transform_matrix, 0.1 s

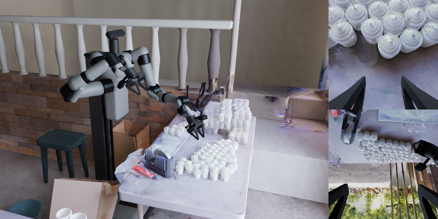R 282 -241 373, 57 1 -82, -2 100 1, 89. L 558 -45 65, 57 -29 -77, -44 -90 1, 47. Camera 939 -1641 830, -33 88 -34, 93 36 0
right matrix: -0.820 -0.018 0.572 0.282 -0.012 1.000 0.014 -0.241 -0.572 0.005 -0.820 0.373; gripper: 0.089
left matrix: 0.698 -0.439 0.565 0.558 -0.334 -0.898 -0.286 -0.045 0.633 0.011 -0.774 0.065; gripper: 0.047

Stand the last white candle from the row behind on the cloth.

left matrix: 0.692 -0.441 0.572 0.563 -0.330 -0.898 -0.292 -0.048 0.642 0.013 -0.766 0.065; gripper: 0.048
